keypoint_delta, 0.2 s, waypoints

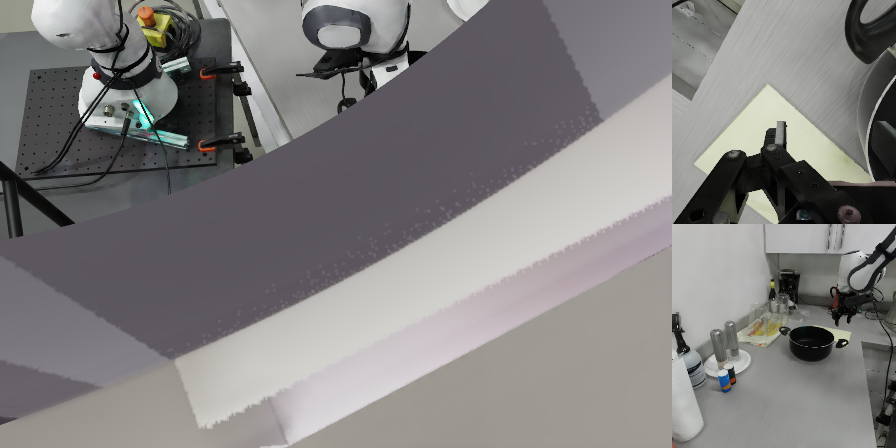R 81 930 612, 0 99 -16, 49 13 86, 64. Camera 1100, 0 92 38, 100 0 0

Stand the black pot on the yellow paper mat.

R529503498501506509494498524
